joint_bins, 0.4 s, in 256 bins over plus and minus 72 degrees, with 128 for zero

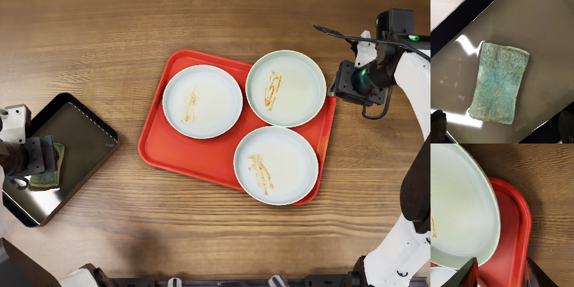R joints -5 113 85 -54 -15 8, 404 -241 85, 17 26 -95, -18 -94 -29, 35. L joints 31 84 55 -47 7 21, 265 387 102, 29 3 -96, 17 -99 2, 82. Camera 29 31 901, 31 -1 -95, -2 -100 0

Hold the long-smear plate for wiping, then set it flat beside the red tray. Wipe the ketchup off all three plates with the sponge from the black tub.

128 128 128 128 128 128 95 128 128 128 128 128 128 224
